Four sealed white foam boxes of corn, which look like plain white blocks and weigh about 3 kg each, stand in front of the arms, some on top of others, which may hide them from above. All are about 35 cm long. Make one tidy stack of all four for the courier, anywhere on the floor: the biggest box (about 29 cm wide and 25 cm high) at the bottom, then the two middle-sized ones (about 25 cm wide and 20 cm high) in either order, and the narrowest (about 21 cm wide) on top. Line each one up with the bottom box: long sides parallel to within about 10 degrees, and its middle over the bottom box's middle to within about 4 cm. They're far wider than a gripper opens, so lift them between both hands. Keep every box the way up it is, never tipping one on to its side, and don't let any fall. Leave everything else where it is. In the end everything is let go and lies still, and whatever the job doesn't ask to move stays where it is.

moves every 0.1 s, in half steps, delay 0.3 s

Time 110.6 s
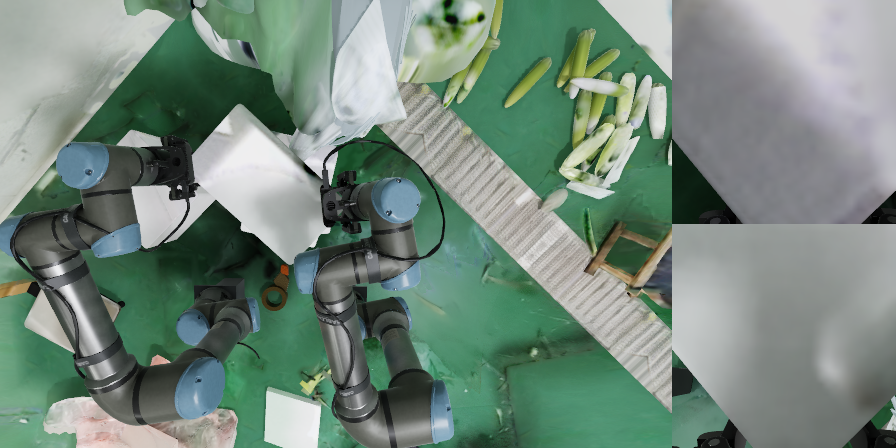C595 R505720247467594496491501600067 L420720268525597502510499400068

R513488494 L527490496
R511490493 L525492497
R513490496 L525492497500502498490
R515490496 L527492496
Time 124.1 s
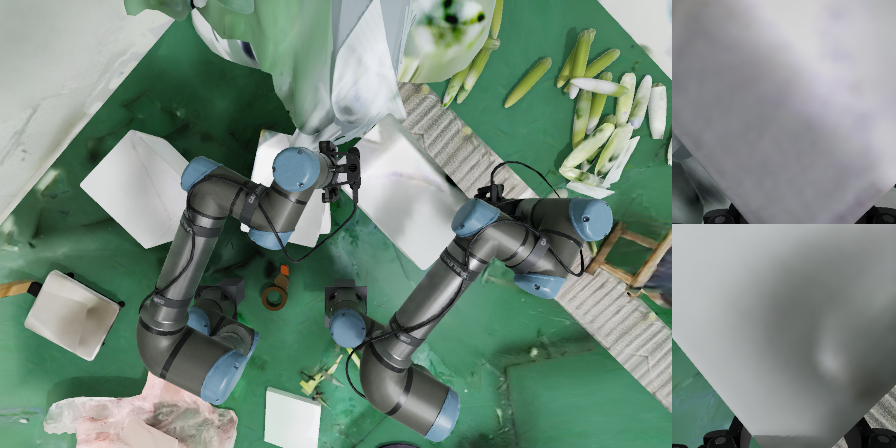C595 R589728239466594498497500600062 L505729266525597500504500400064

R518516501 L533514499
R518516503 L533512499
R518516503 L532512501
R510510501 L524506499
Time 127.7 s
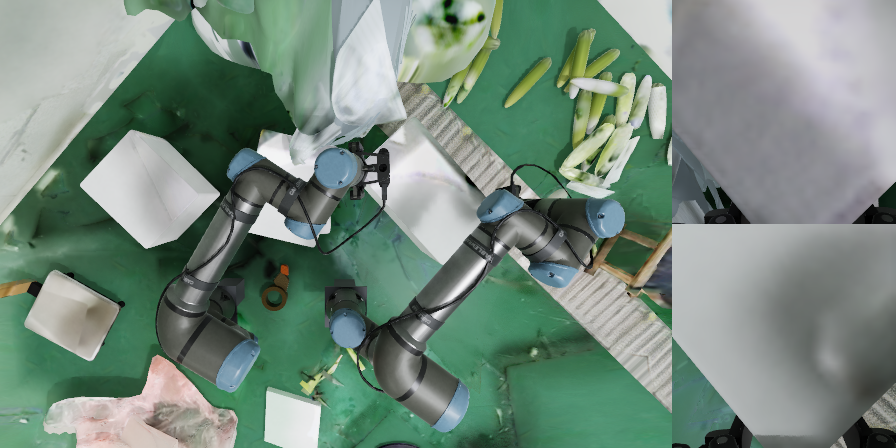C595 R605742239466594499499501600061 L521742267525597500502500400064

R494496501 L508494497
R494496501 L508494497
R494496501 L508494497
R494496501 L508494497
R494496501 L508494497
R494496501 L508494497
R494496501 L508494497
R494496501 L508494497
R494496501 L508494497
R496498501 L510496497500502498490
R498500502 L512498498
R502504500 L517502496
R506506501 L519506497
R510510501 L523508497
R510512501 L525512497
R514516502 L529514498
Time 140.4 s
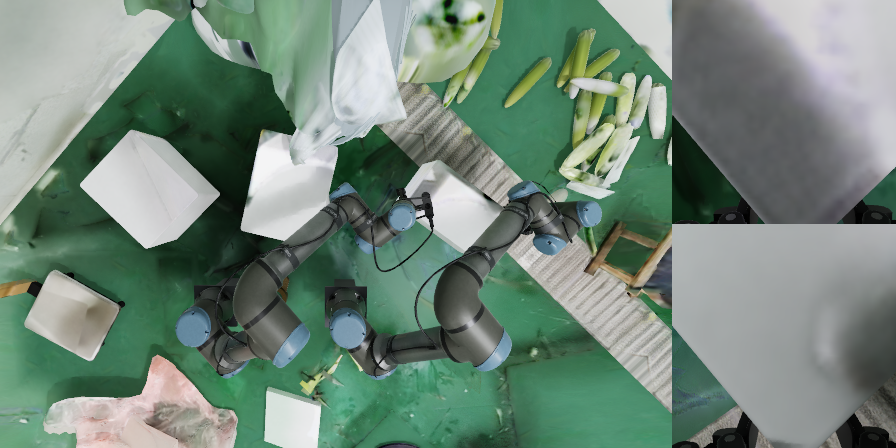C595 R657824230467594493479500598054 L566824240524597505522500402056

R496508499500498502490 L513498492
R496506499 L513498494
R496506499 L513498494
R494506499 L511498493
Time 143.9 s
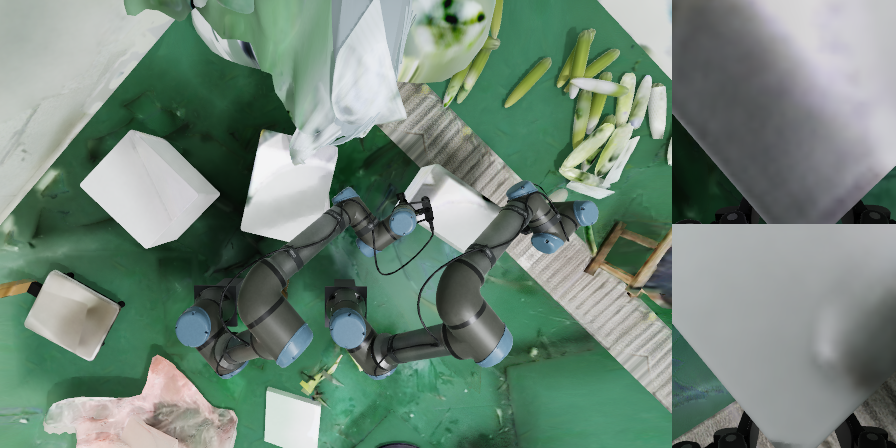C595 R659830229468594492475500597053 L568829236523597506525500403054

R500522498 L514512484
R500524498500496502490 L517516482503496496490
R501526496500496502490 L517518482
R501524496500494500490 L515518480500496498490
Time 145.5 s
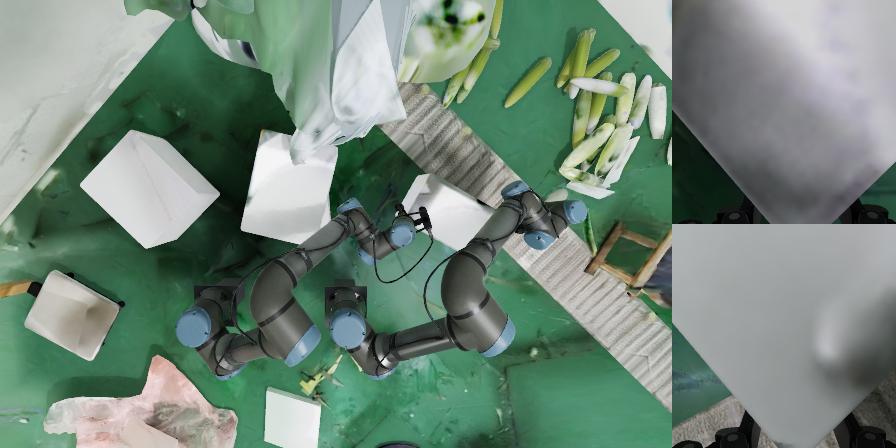C595 R662845227468594488467501594052 L570845226523597508533500406052

R496510499 L510502497
R496512499 L510502499
R494512499 L510502501
R496508499 L510500501
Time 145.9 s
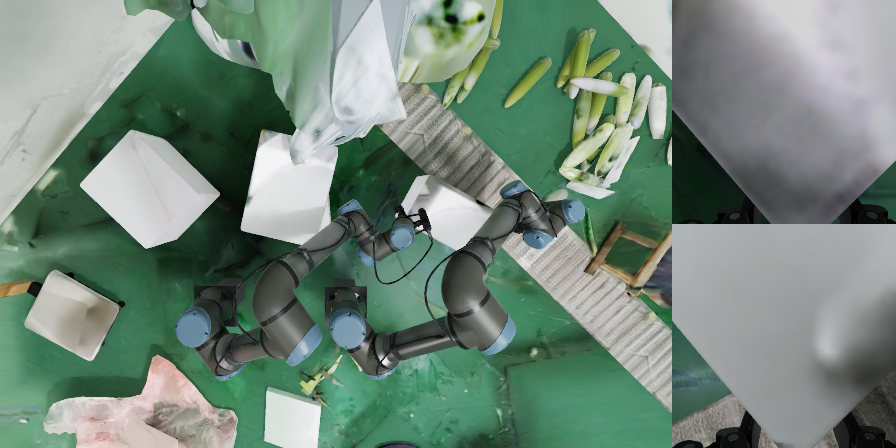C595 R662847227468594488466501594051 L570847225523597508534500406052

R496506499 L510498501
R496508499 L510498501
R496508501 L510498501
R496506501 L510498501
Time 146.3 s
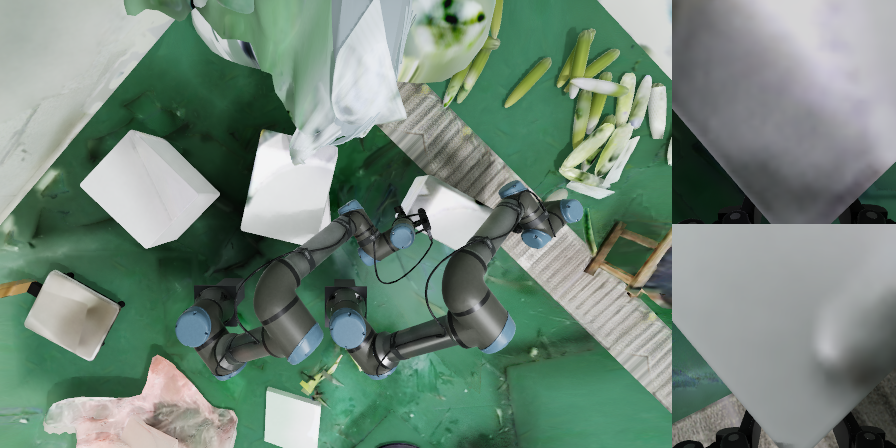C595 R662849227468594488466501594051 L570849225522597508535500406052

R496504501 L510496501
R496504499 L510498501
R494504499 L510498501
R494504499 L510496501
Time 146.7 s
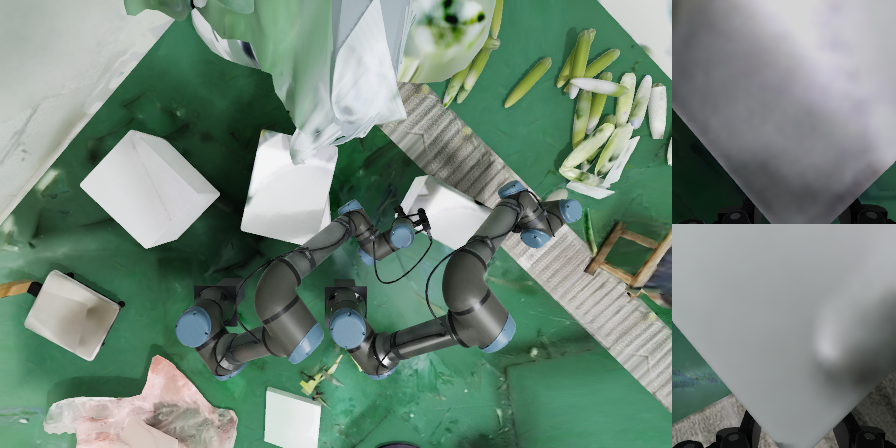C595 R662851227468594488466501594051 L570850225523597508535500406052

R494504499 L510494501
R496504501 L510494501
R496506501 L510496501
R496506501 L512496502
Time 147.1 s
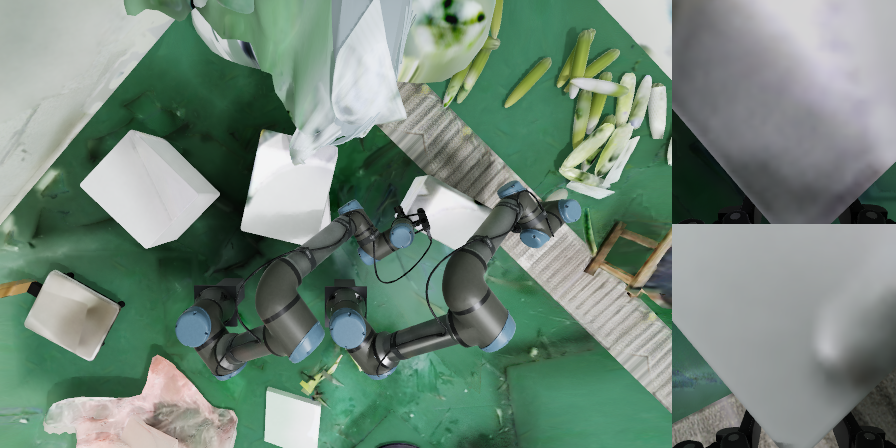C595 R662851227468594488466501594051 L570851225522597508535500406052

R496504499 L510496501
R496504499 L510496501
R494504499 L510496501
R494504499 L510496501
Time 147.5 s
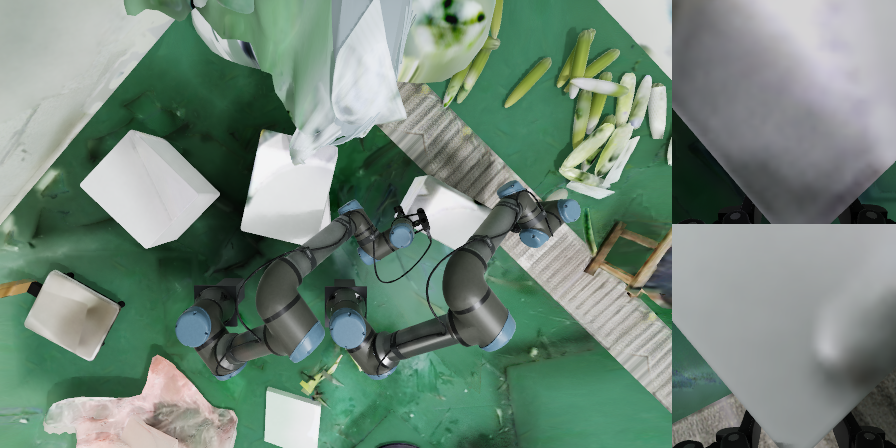C595 R663852227468594488466501594051 L570852225522597508535500406052

R494502499 L510492501
R496500499 L510490501
R496500499 L510490501
R496500499 L510490501
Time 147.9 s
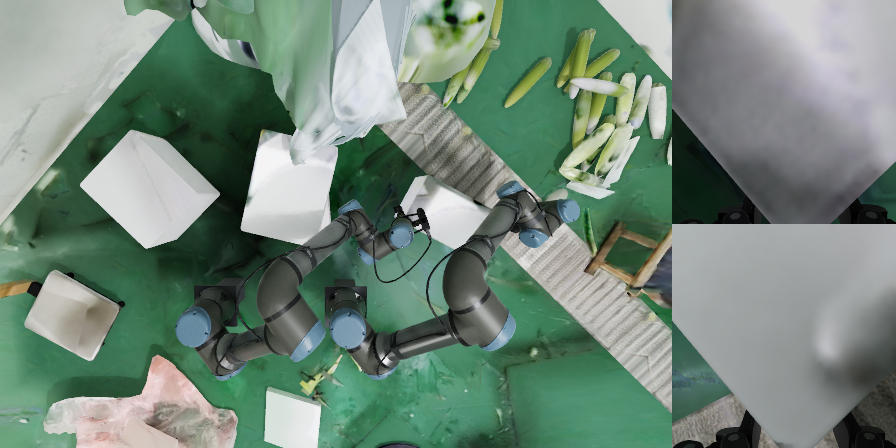C595 R662853227468594488466501594051 L570853225522597508535500406051

R496498499 L510490501
R496498501 L510490501
R496498501 L510490501
R494498499 L510490501
R494500499 L510490501
R494500499 L510490501
R496498501 L510490501
R496498501 L510490501
R494498499 L510490501
R494498499 L510490501
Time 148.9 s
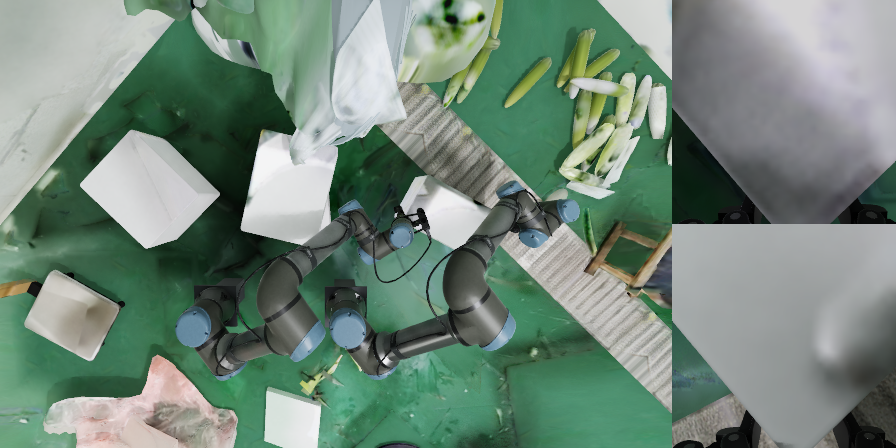C595 R663853227468594488466501594051 L570853225522597508535500406051

R496498499 L510490501
R494498499 L510490501
R494498499 L510490501
R496498501502500500537 L510490501503502496536
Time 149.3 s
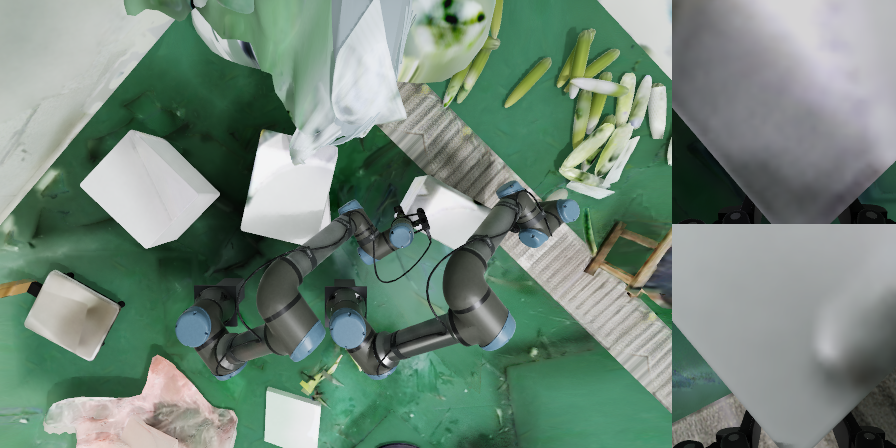C595 R663853227468594488466501594051 L570853225522597508535500406051

R496498501502500500537 L510490501503502496536
R496498501500500502537 L508490501503502496536
R502496500500500500524 L502494500500500498527
R506496501500500500511 L496496501500500500515
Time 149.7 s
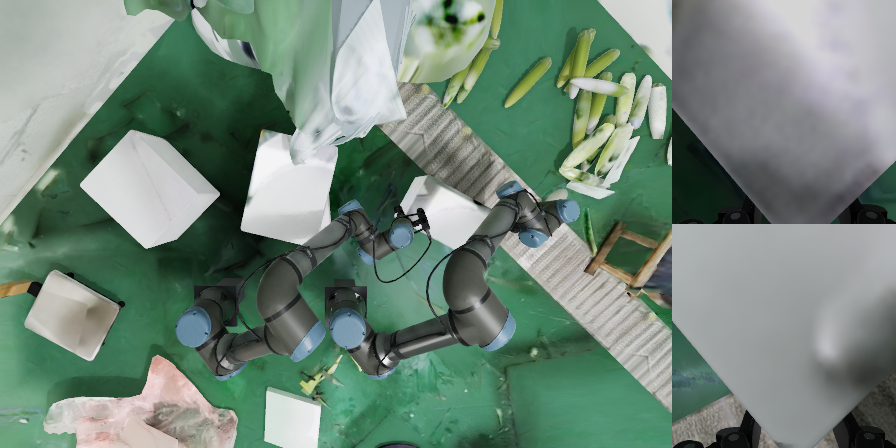C595 R662853227468594489466500594063 L571852225524597509534500406060

R508500499 L492500501
R510494499 L490498501
R507496497 L492496501
R501490496 L496488501
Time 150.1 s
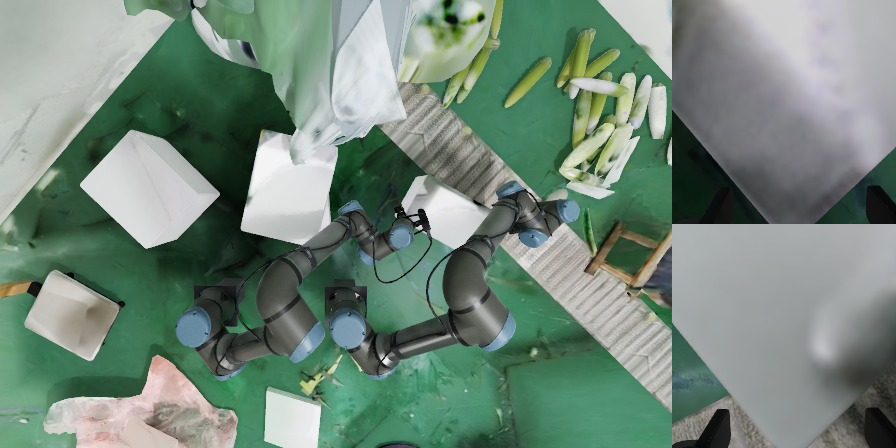C595 R663852227468594488466500594087 L571851225524597509534500406087

R497484495 L500484502
R492474497 L504478503
R490468497 L506474503
R492474499 L506476503
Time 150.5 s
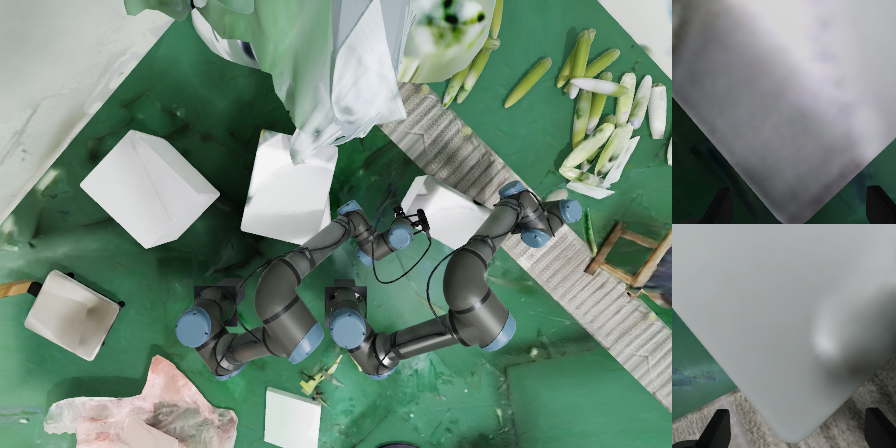C595 R663851227468594488466500594087 L570850225524597509534500406087

R492474499 L504478501
R492472499 L506476501
R492470499 L506476501
R492470499 L506476501
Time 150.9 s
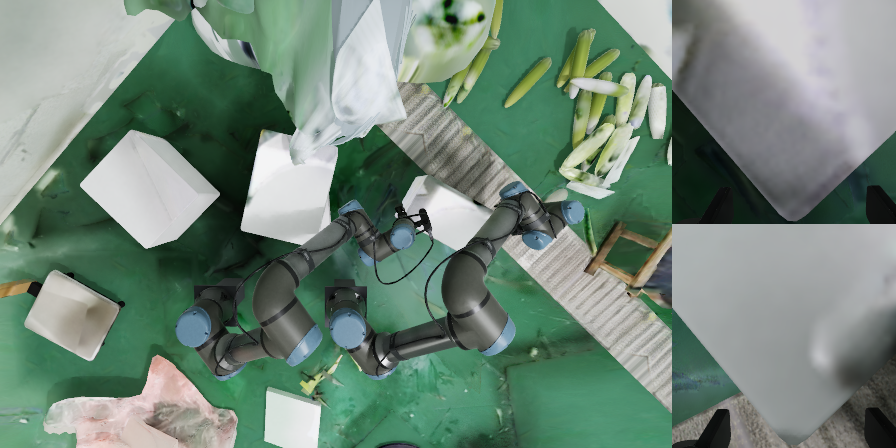C595 R662847226468594488466500594087 L571846225524597509534500406087

R490470499 L506476501
R492476499 L506480501
R496488499 L502490502
hold
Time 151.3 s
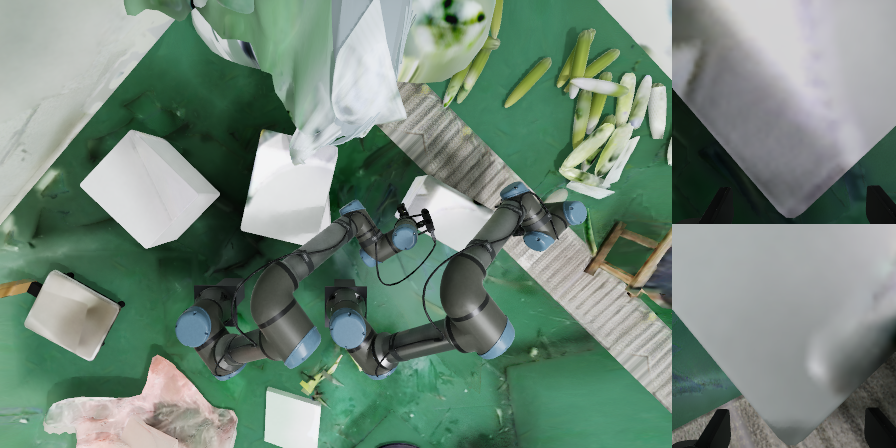C595 R660841226468594488466500594087 L573841225524597509534500406087

hold
hold
hold
hold
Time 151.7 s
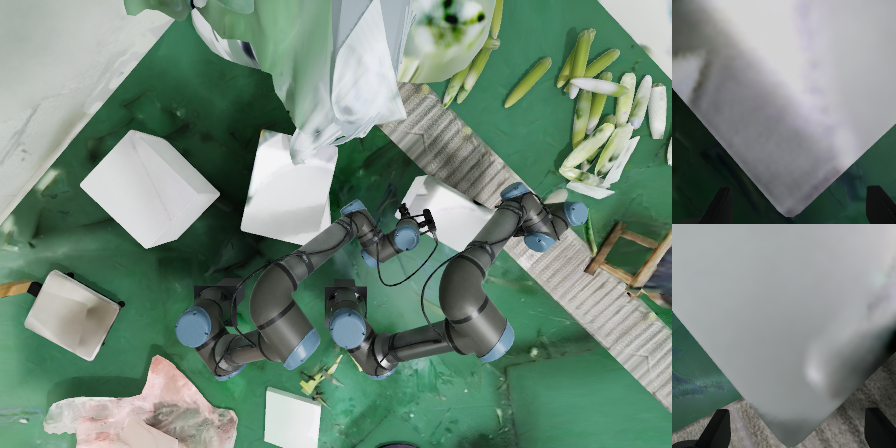C595 R659840226468594488466500594087 L573840225524597509534500406087

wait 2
L490474529500498498500
L453406602504492499500
L391310697508482499500
L409346657508486501500
L359302684510482499500
L287252704514478502500
L307278679512480502500
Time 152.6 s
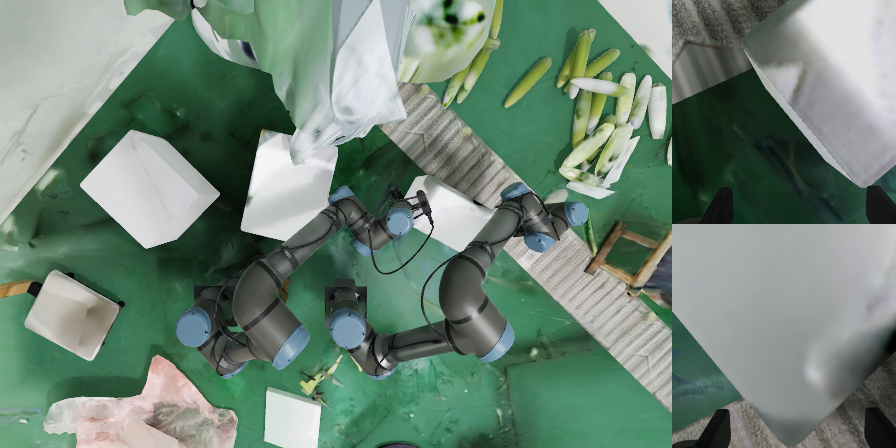C595 R659840226468594488466500594087 L559815252524596515541504409087

L280278640512480504500
L239268614511478506500
L270294597512480504500
L299332548510484503500
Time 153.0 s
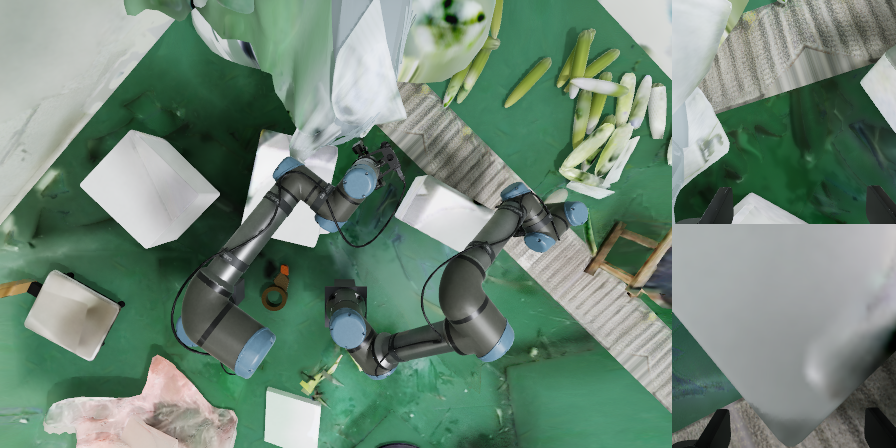C595 R659840226468594488466500594087 L528780279520595523551510414087

L319360523505484505500
L316358516507484505500
L421438501504492503500
L482488499
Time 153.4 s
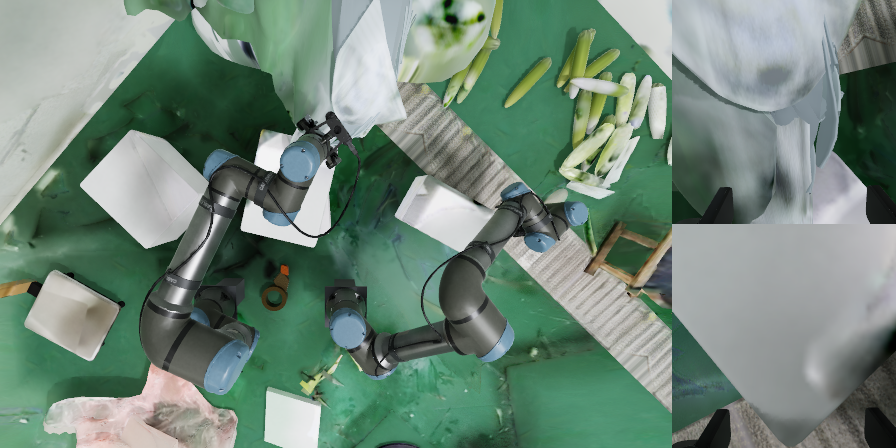C595 R659840226468594488466500594087 L482741294514594532561517423087

hold
hold
hold
L495504503
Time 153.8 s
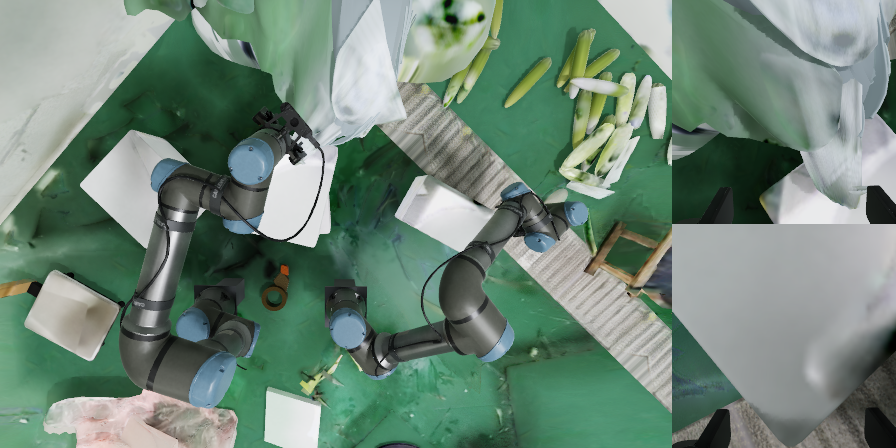C595 R659840226468594488466500594087 L472733295511593534564519425087

L480512513498502502500
L458522528495504503500
L431536545495506505500
L407546555493508507500
L384556564493508509500
L361568567491510509500
L339574568491512509500
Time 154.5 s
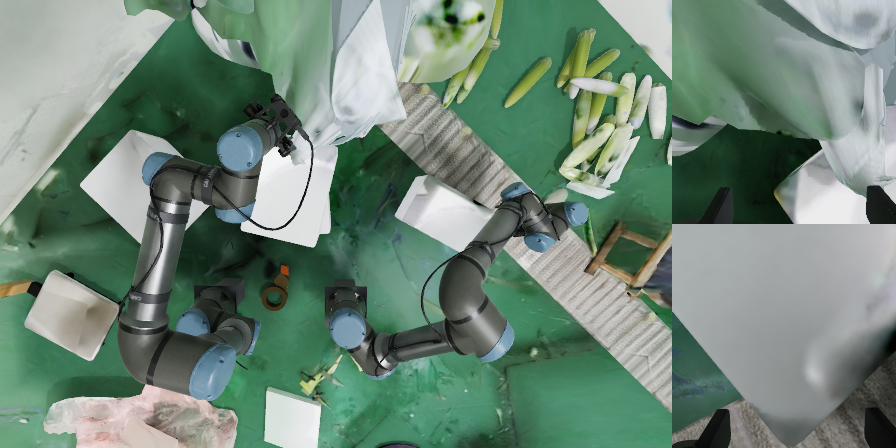C595 R659840226468594488466500594087 L461738302510595531561519423087

L319582565487514506500
L300588558487514506500
L283594548485514504500
L269598534488516502500
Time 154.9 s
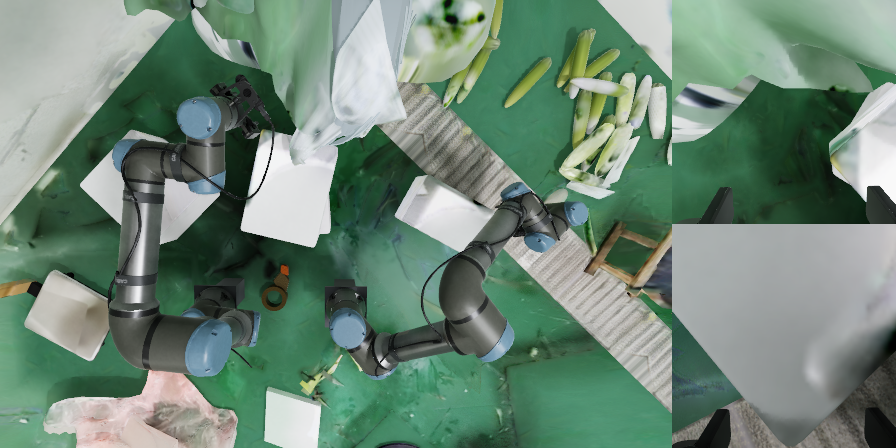C595 R659840226468594488466500594087 L433751314506597524554517417087

L261600519486516500500
L254604499488518498500
L250604481489518494500
L251604461491518493500
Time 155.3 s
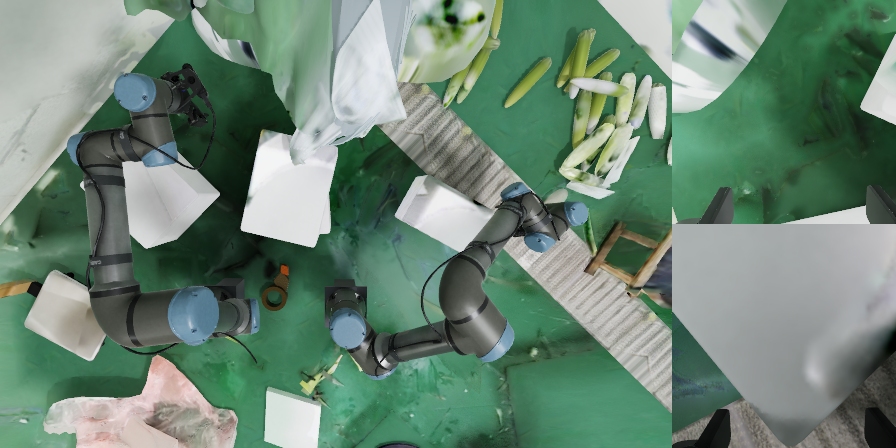C595 R659840226468594488466500594087 L391769321506599515545511411087

L258602443491516491500
L266600426493516491500
L276598412496516487500
L292594398500516488500
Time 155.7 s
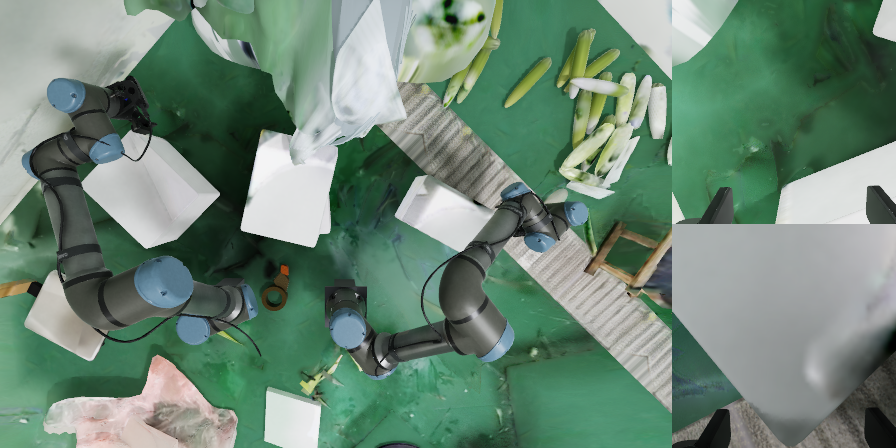C595 R659840226468594488466500594087 L345787315511599508535503406087

L308590390502514486500
L327584384504514488500
L345578383504512488500
L367570384506512489500
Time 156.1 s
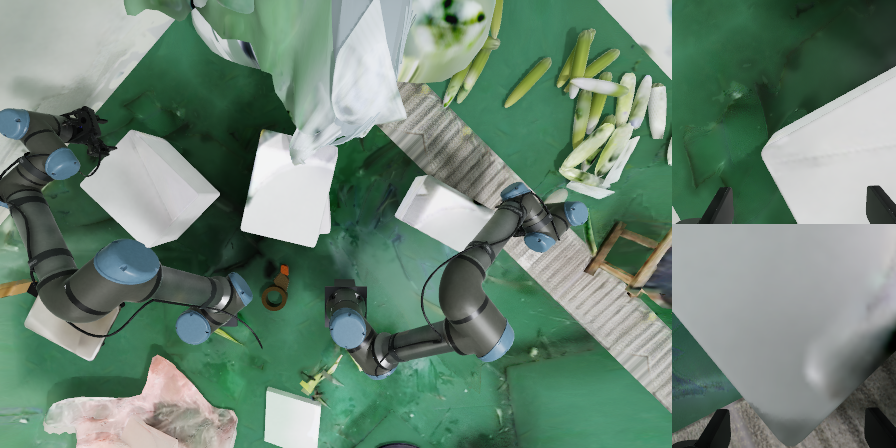C595 R659840226468594488466500594087 L306804297519598505526500403087

L385564389505510491500
L405556398507508491500
L424548412507506493500
L441536429507504495500
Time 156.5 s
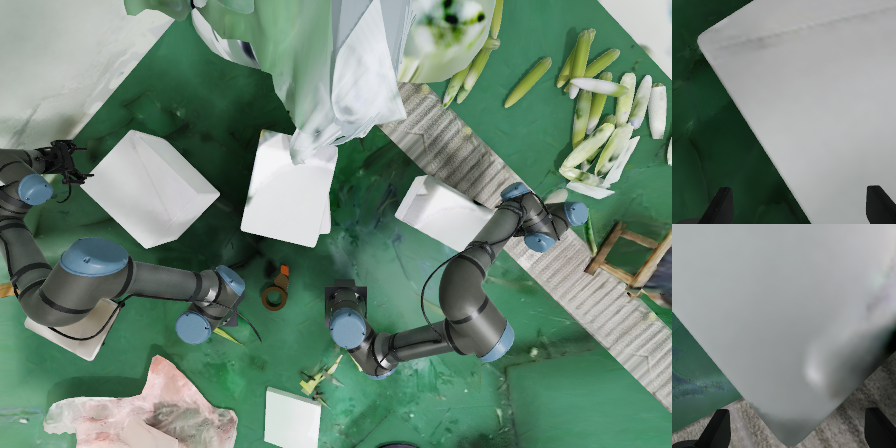C595 R659840226468594488466500594087 L280817276527596506518501402087

L459528448505504497500
L476518468
L490510486
L499502496
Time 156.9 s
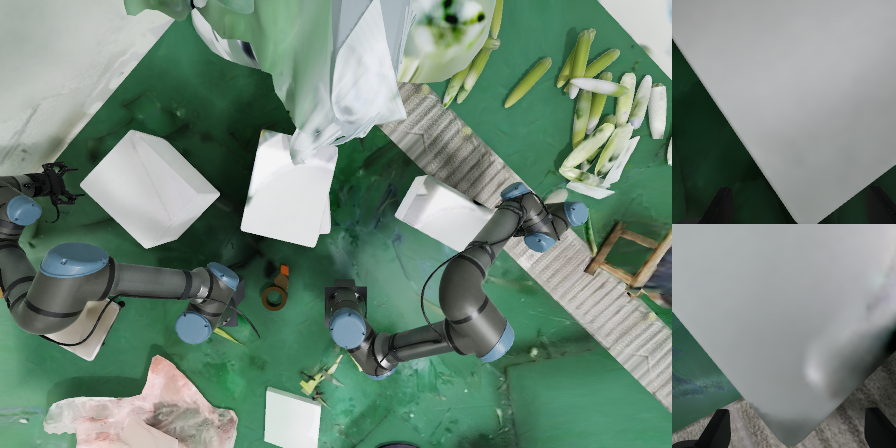C595 R659840226468594488466500594087 L268824262530595509515504401087

hold
hold
hold
hold
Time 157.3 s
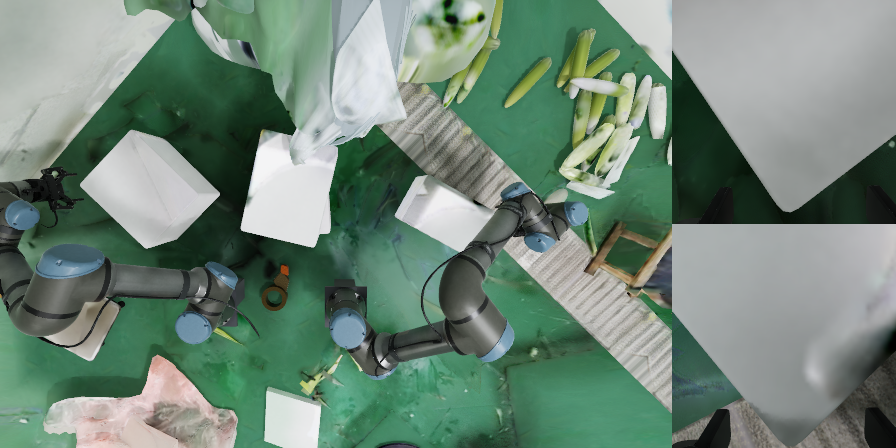C595 R659840226468594488466500594087 L267826260531595509515505401087

R497494506
R485478522498502498500
R465452550499504496500
R441428574497506493500
R420406594495508491500
R396388606495510489500
R373370613496512487500
R350360614498514488500
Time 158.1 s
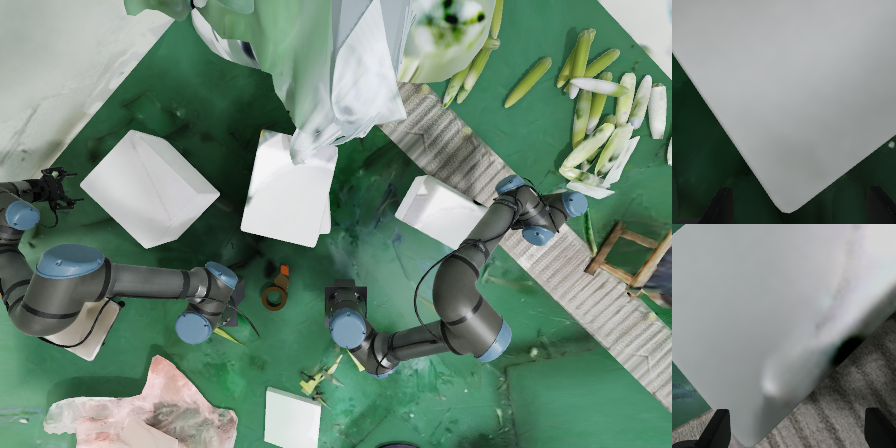C595 R650828238471595488469503595087 L267826260531595509515505401087

R329350609498516488500
R311346596498516488500
R295344580500518488500
R283348560502518488500
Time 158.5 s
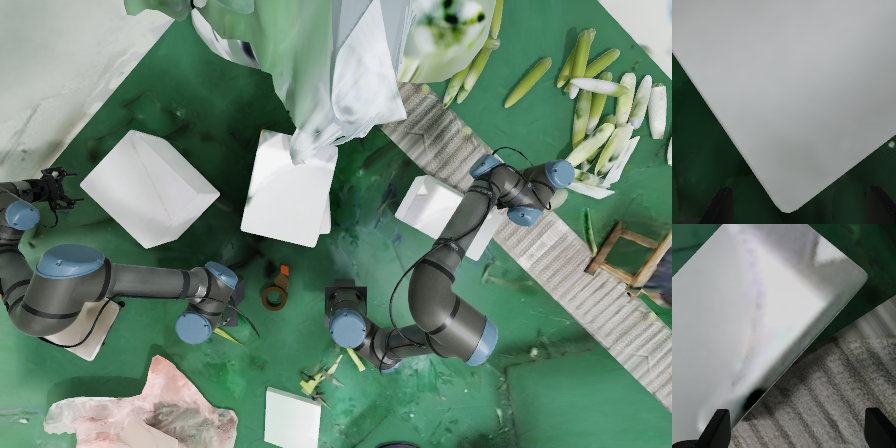C595 R624803259478597488478507597087 L267826260531595509515505401087

R279352537504518488500
R278358513504518488500
R285368490505520491500
R298380469505520493500
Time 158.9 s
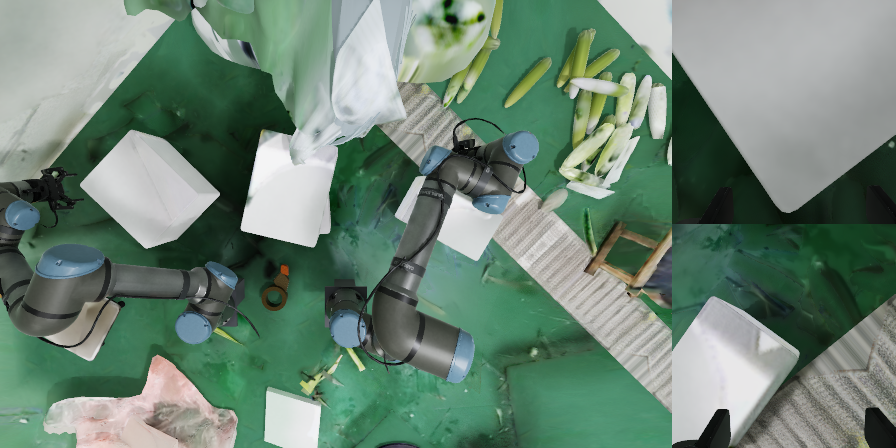C595 R585774271484598491490507599087 L267826260531595509515505401087

R313392453507518495500
R331404440507516497500
R352418431506516499500
R375432428504516501500
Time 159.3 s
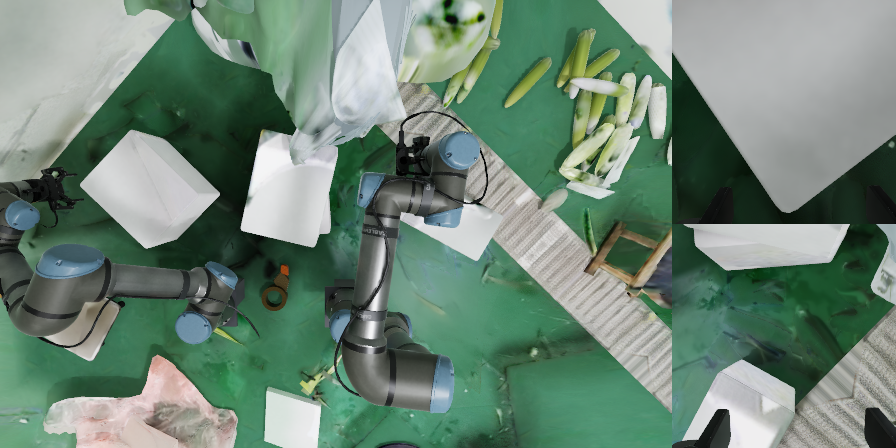C595 R548751267489599496502504600087 L267826260531595509515505401087

R395444430504514501500
R414456435504512501500
R435466444504508501500
R456478457502506500500
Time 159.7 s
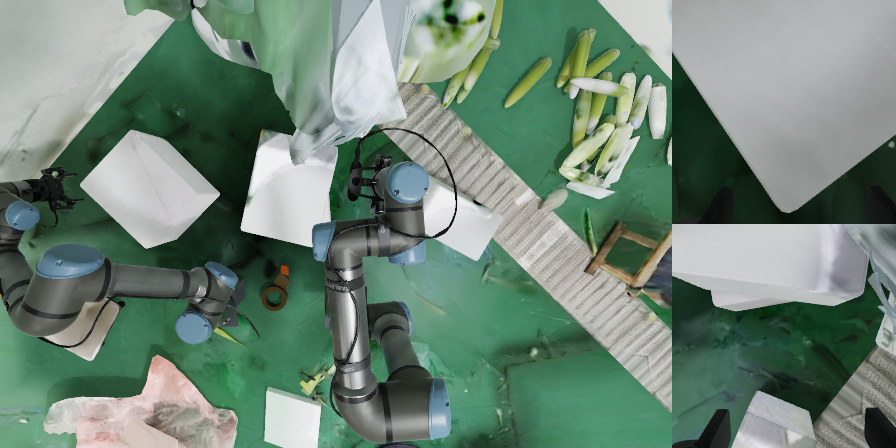C595 R523737255489599501512500599087 L267826260531595509515505401087

R475488474
R490498488
hold
hold
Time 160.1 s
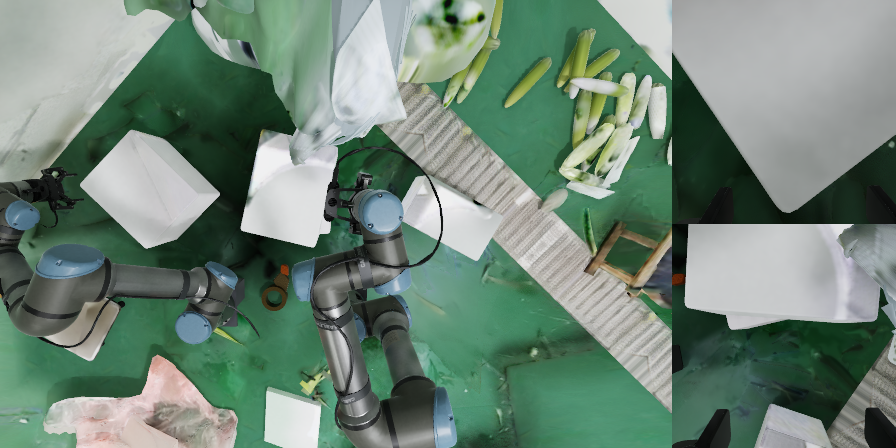C595 R513731246489599504517498599087 L267826260531595509515505401087

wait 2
R488508512
R453524544499498504500
R397550586499492506500
R336578618499488510500
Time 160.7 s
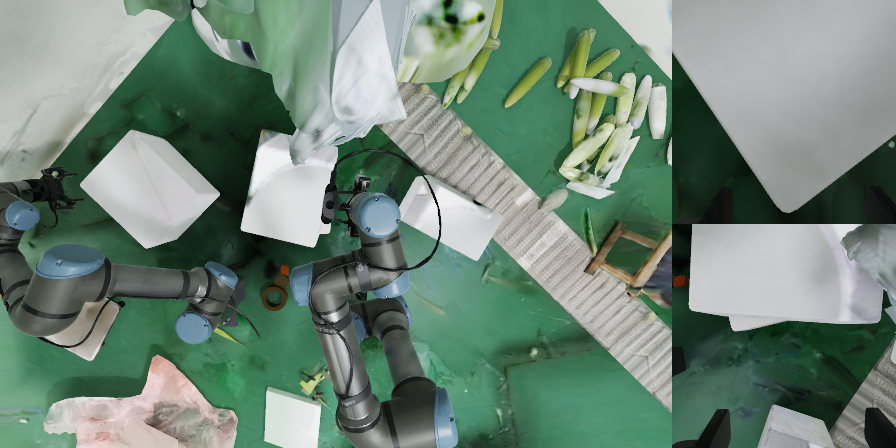C595 R513732246489599504517498599087 L267826260531595509515505401087

R279608632498484512500
R230640625496482514500
R314598575497488510500
R293616551495488509500
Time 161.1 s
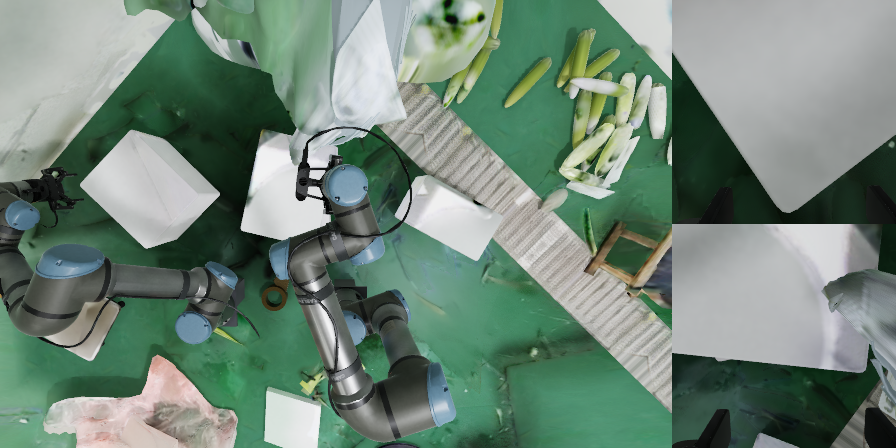C595 R492742262484599502512499599087 L267826260531595509515505401087

R251646531494486511500
R279634523495486509500
R285638490495486509500
R265660461493484509500
